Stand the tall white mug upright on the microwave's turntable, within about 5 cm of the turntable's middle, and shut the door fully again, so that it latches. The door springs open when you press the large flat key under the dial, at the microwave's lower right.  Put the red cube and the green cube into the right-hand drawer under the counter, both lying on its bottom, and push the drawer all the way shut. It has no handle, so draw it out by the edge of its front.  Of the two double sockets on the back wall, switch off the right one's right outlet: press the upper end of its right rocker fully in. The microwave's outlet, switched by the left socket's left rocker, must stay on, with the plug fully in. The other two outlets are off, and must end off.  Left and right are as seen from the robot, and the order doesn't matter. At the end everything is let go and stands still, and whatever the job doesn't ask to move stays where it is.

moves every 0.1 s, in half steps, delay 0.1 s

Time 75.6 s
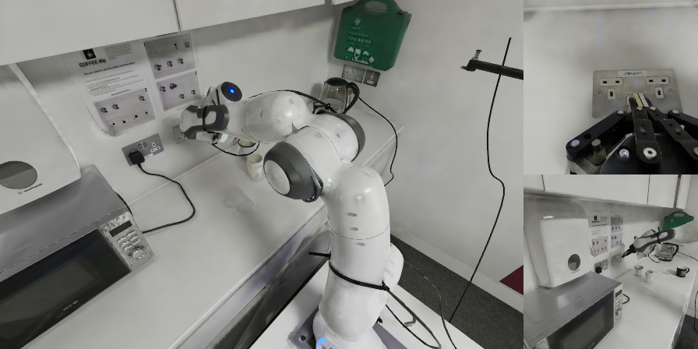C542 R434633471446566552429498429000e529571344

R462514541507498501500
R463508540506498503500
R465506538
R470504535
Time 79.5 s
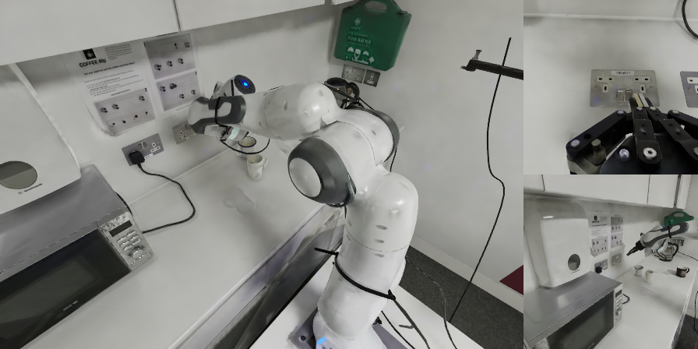C542 R443624460443567548435499424000e540564334

R553496437497494494500
R551498441498494493500
R547498446498494493500
R545498452500494494500
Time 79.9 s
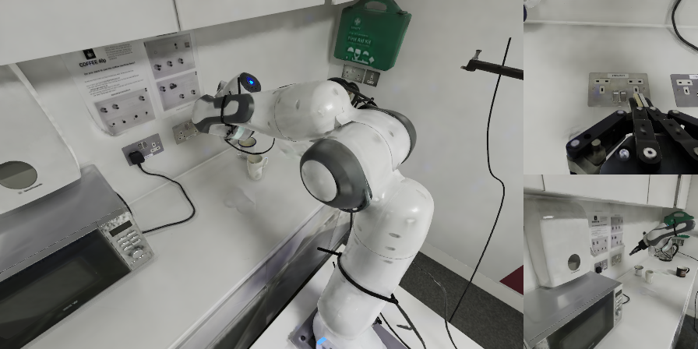C542 R447623454443568546436498423000e544561330

R544500456500494494500
R542500457500494494500
R542500457500496494500
R539502460500496494500
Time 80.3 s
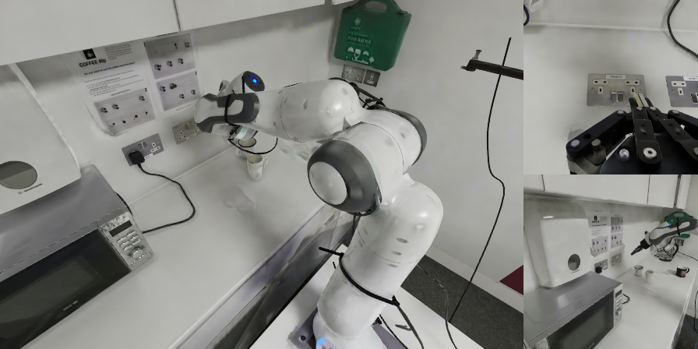C542 R448621452443568546437498423000e546560328

R535504465500496494500
R534506469500496494500
R531508472500496494500
R529508475500498494500
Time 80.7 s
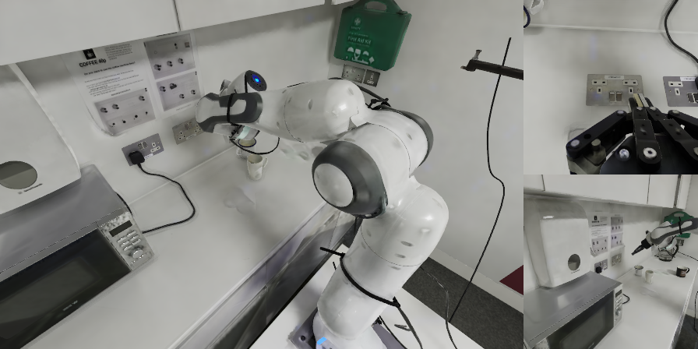C542 R450621450442568545437498422000e548560326

R529508475500498494500
R526506478
R519506482
R512504490
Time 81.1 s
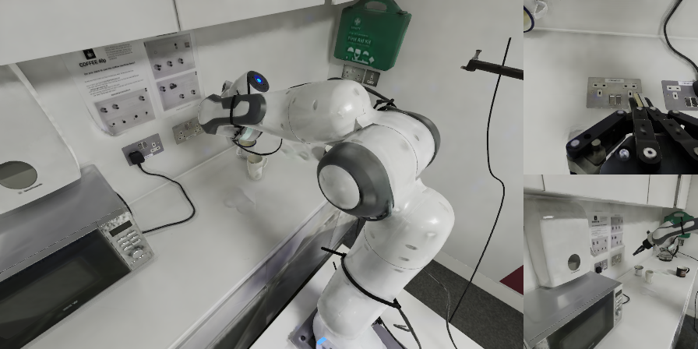C542 R452621448443569545438500422000e550559324

R506504497
hold
R497502506
R496500507
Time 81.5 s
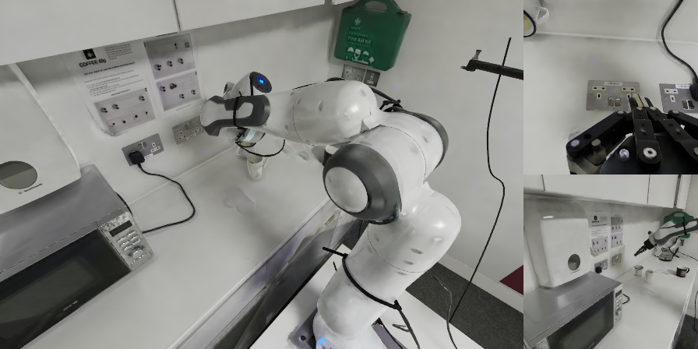C542 R454622446444570544438500421000e551559323

R496500507
R496500507
R495500506
R495500506
R493500505
R493500505
R477512487500498500500e492502503
R431550433499494499500e484502499
R374600354497486497500e473502491
R329652258497480497500e464502480
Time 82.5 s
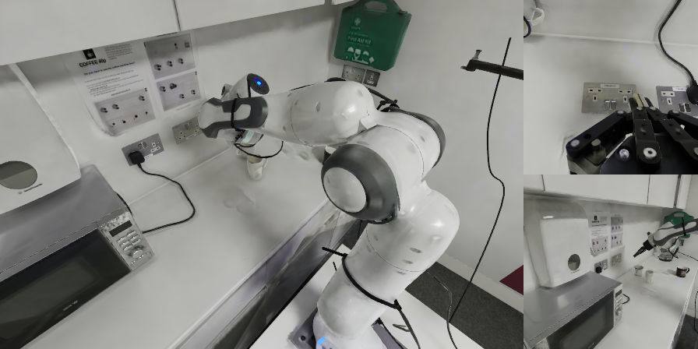C542 R450625443443571542440500420000e550559323

R367626296501486499500e472502480
R382644241503480500500e472502471
R444592328503488500500e489500476
R451612267504482501500e487500467
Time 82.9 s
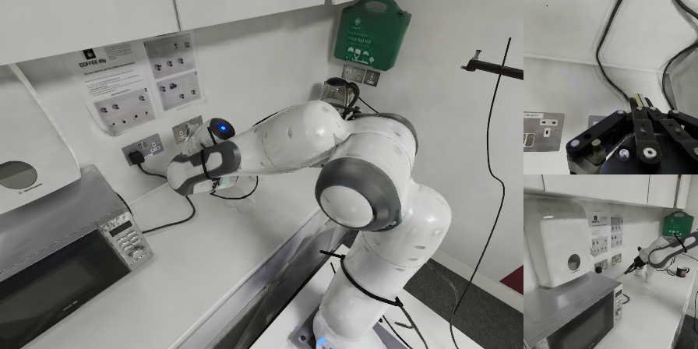C542 R425645408440573534450499413000e544560321

R466622215503476503500e488500459
R482594269503482503500e493498466
R504594254503478506500e494500462
R530576291503480506500e500498467
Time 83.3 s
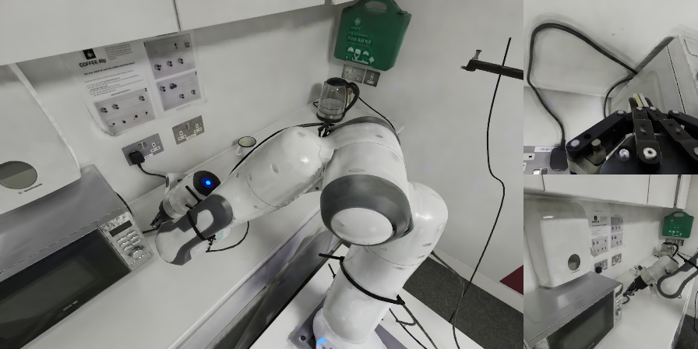C542 R417662370436573525462499407000e541560316

R536558334503484506500e502498472
R534536395502490504500e505498480
R524510457
R515496495
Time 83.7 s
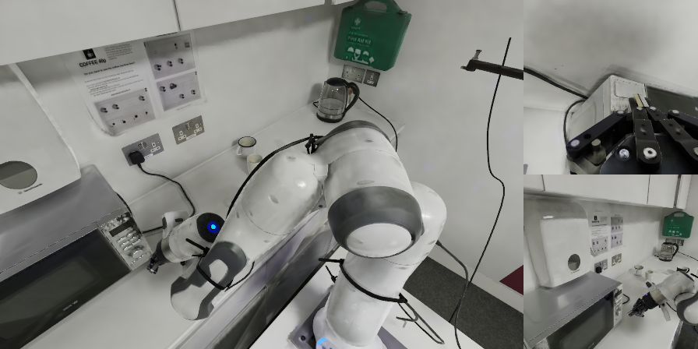C542 R419672345434572519471499404000e540560313

R513490507503504506500
R512490508503504506500
R513490507503504506500
R513494507
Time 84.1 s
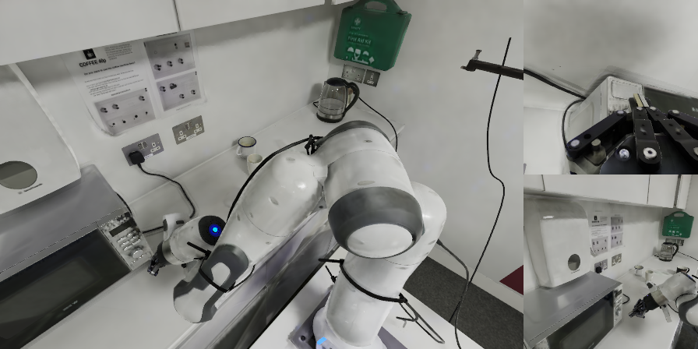C542 R420672344433572519471499404000e540560313

R511494502
R507494501
R504494498
R503494497
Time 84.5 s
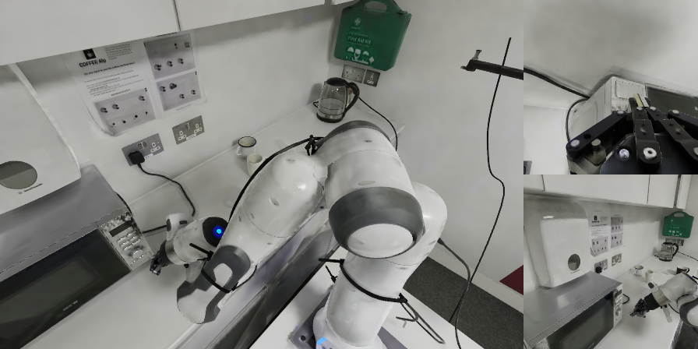C542 R421672345432571521470499405000e540560313

R503496497
hold
hold
hold
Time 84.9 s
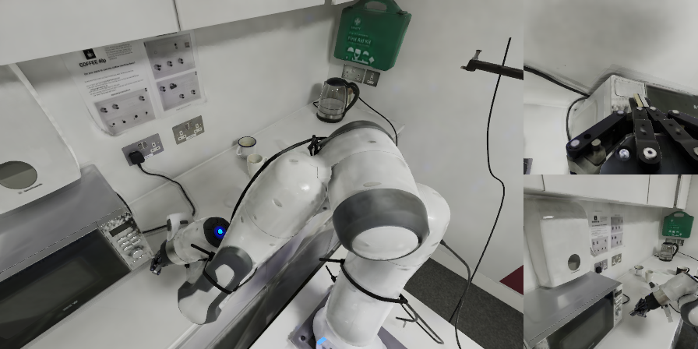C542 R421671345432570521470500405000e541560312

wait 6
R483522501
R469540501
R451562503
R437574507
R439566507
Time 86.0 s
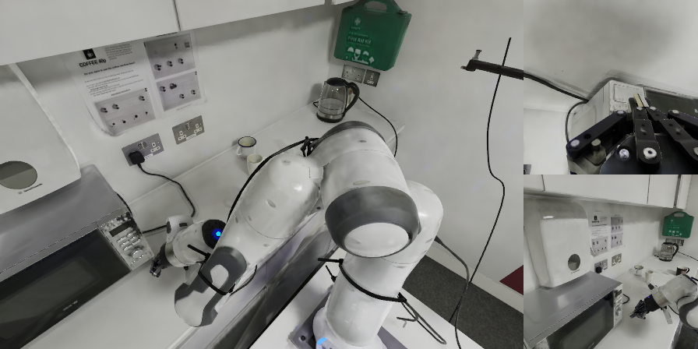C542 R421673344433571521469499405000e538560313

R441566508
R445558509
R449552510
R454542515
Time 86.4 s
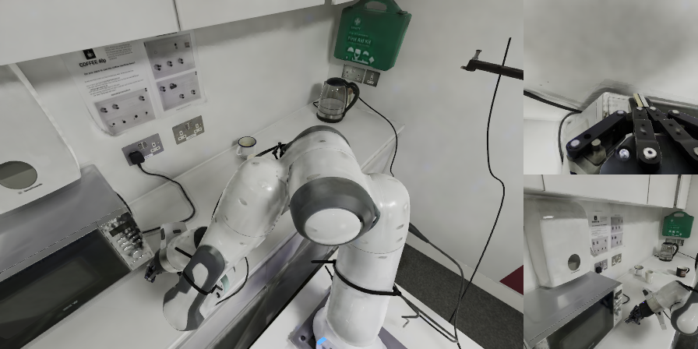C542 R414682344433571519470497405000e527565320

R458536519506500500500
R467526518506500500500
R470520521506500500500
R473518521506498500500
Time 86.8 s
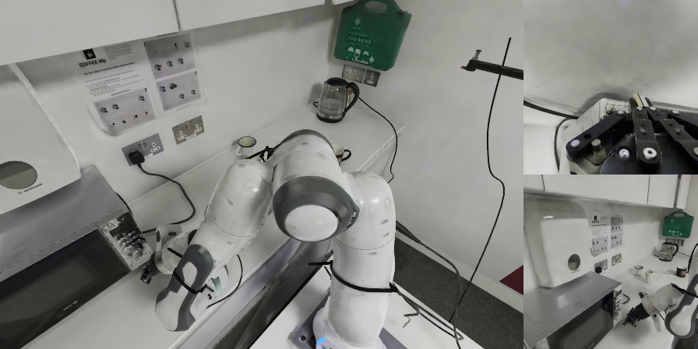C542 R410686345433571519470497405000e522568323

R477516519507498498500
R477518519507498498500
R475518521507498498500
R478518518507498498500
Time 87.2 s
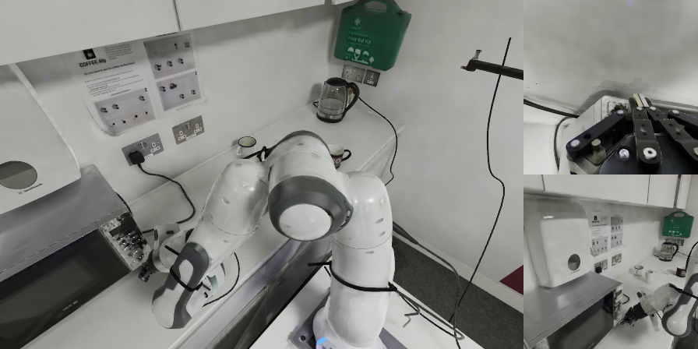C542 R408686346432571519470497405000e520569324

R482518516
R486518512
R488518510
R489516512
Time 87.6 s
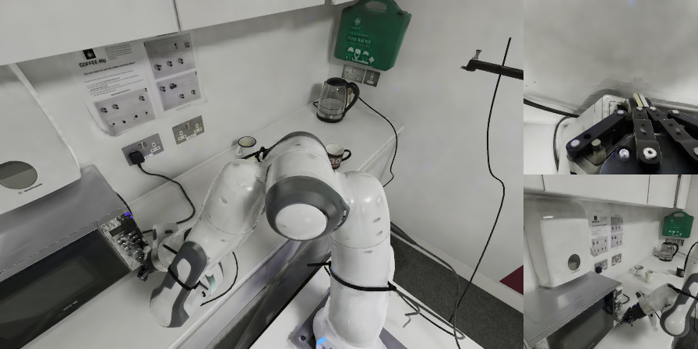C542 R407686347432571519470498405000e519570324

R489516512
R489514512
R489508512
R491504513
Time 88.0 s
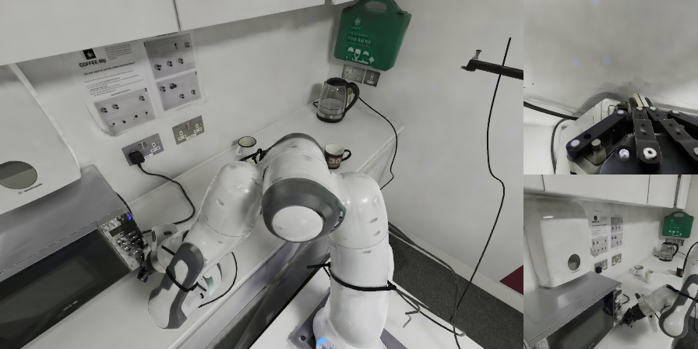C542 R406688347433571520471499404000e518571324

R493498513
R493494510
R496490507
R496488507
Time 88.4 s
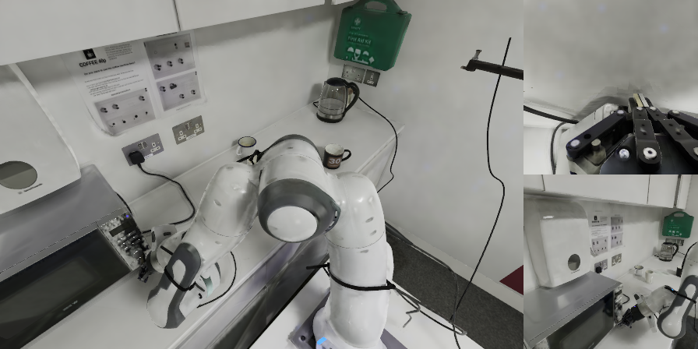C542 R406690348433572520471500404000e517572325

R497488506
R497488506
R497488506
R497488506
R497488506
R496490504
R497490503
R497492503
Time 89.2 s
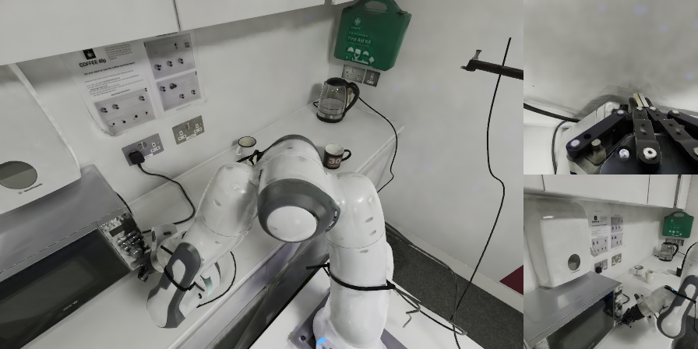C542 R405689348433571521471500404000e517572325

R497494500
R497494500
R499494499
R499496499
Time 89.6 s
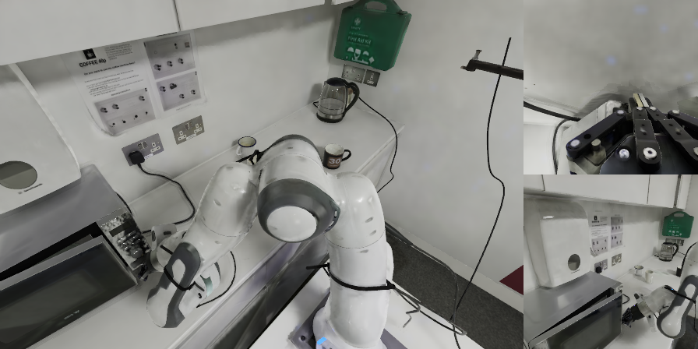C542 R405689349433571521470500404000e517572325

R499496499
R500496497
R500496497
R500496497
R500496497
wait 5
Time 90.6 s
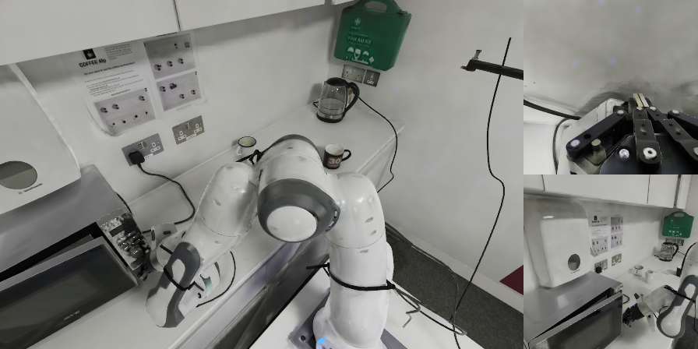C542 R405688349432571521470500404000e517572325

R503504497
R506512500
R509520502
R509520502
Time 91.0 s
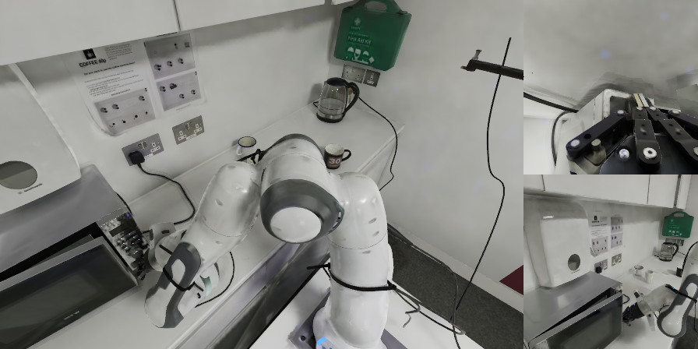C542 R404686348431569521471501404000e518571324

R509520502
R534512490
R560502476
R558500475
R574460467496498496500
R584422466496496496500
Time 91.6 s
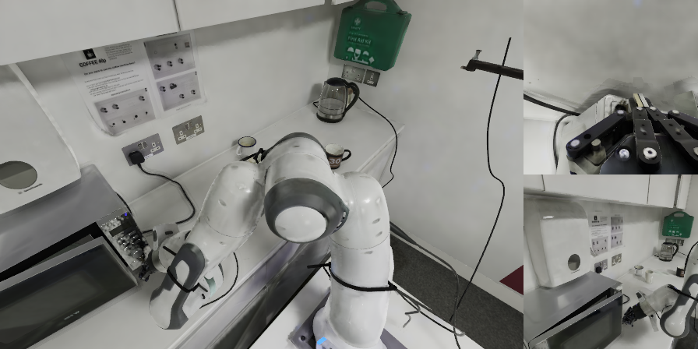C542 R407686347432570521471501404000e519570324

R584384466494492492500
R584362466494488486500
R581348471494488480500
R575344474495490476500e699462423
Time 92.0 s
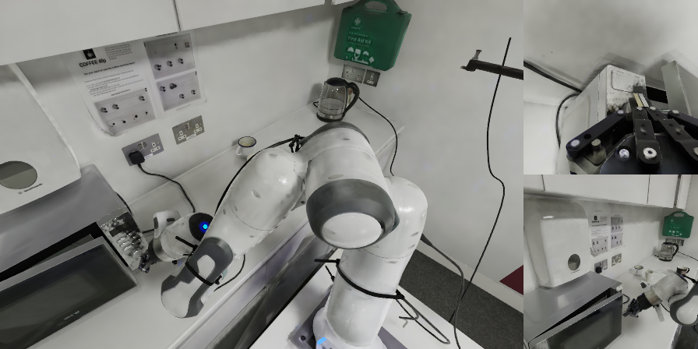C542 R412672346431570518474500403000e534562317

R557340468490492472500
R540344466489496468500
R523352472489498462500
R506358479490500458500
